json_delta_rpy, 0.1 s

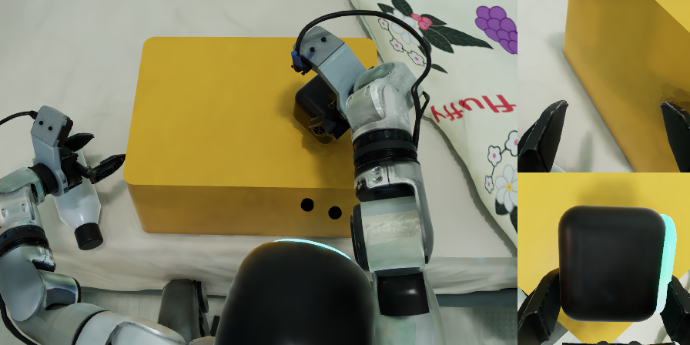R 389 3 717, 30 36 -88, 84 -55 6, 70. L 310 364 602, 80 -41 -43, -37 -91 18, 77. Camera -1 -3 1351, 39 13 -91, 23 -97 -3

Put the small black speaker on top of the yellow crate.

{"right": {"position": {"x": -4.4, "y": -5.1, "z": 1.0}, "rotation": {"roll": -0.8, "pitch": 1.4, "yaw": -0.2}, "grip": 0.37}, "left": {"grip": 1.00}}
